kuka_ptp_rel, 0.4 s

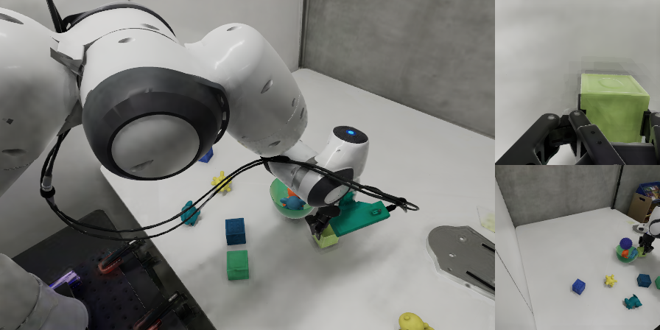R joints -26 55 9 -95 -15 149 -74, 625 -196 40, -1 0 -100, -92 39 0, 48. Camera 182 -400 725, 47 56 -68, 73 -68 -5

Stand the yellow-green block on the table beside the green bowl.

PTP_REL {A1 0.18, A2 0.13, A3 -0.19, A4 0.10, A5 0.28, A6 0.10, A7 -0.22}
GRIP(7.7)
